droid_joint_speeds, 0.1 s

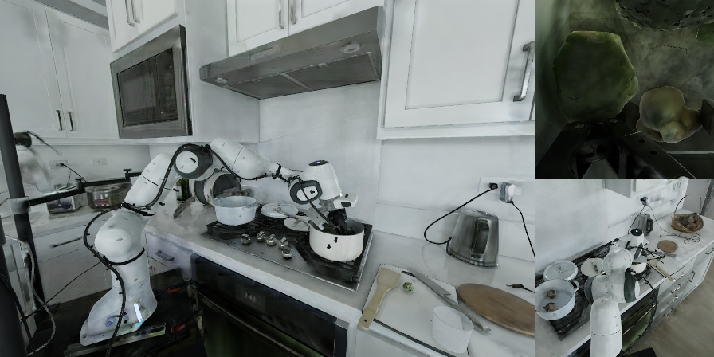R joints -13 36 -20 -82 19 138 -16, 715 -380 79, 34 -15 -93, 41 91 0, 63. Camera 61 -819 459, 54 83 -16, 84 -55 -1

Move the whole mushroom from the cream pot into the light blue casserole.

[-0.01, -0.10, 0.01, -0.16, -0.01, 0.06, -0.03, 0.28]
